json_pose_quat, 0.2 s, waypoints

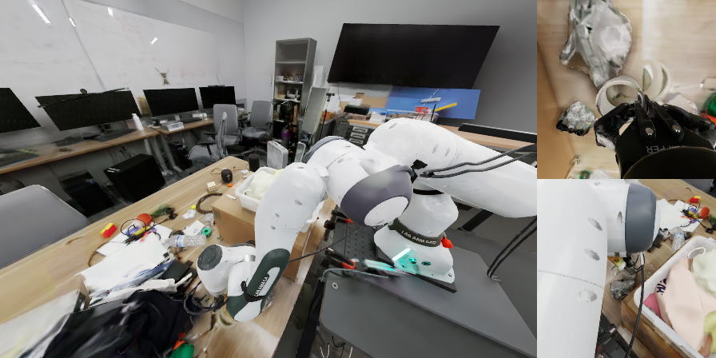R 509 397 36, 1 -1 -100, 0 100 -1, 7. Camera 272 515 789, 39 -72 -58, -87 -49 2
{"arm": {"position": [0.509, 0.397, 0.036], "rotation": [0.003, -0.001, 1.000, -0.003], "gripper": 0.007}}

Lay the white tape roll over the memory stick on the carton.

{"arm": {"position": [0.508, 0.398, 0.053], "rotation": [0.002, 0.002, 1.000, -0.003], "gripper": 0.000}}
